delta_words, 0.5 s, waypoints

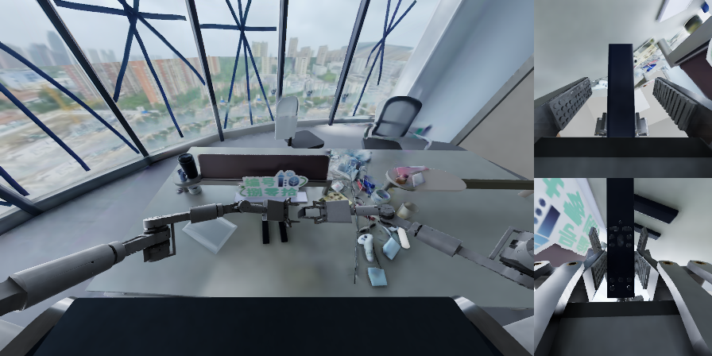R 189 628 422, -88 42 24, -3 46 -89, 37. L 164 673 449, 88 43 19, 3 -46 89, 78. Base. Camera 811, 0 68 73, 100 0 0

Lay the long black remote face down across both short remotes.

R close 37 L right 3 near 2 tipaway 0 close 40 B500500500
